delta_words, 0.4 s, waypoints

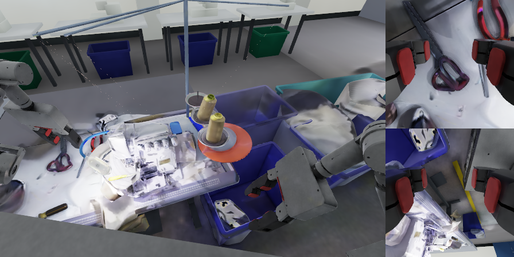R 227 689 270, -37 93 3, -9 -1 -100, 106. L -626 701 600, -7 97 22, 98 10 -16, 97. Base. Head 8 45. Camera 774, 0 71 71, 100 -1 0

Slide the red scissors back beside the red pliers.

R right 0 close 1 L left 42 up 7 away 4 tipaway 5 ccw 24 tipright 3 open 9 E500500
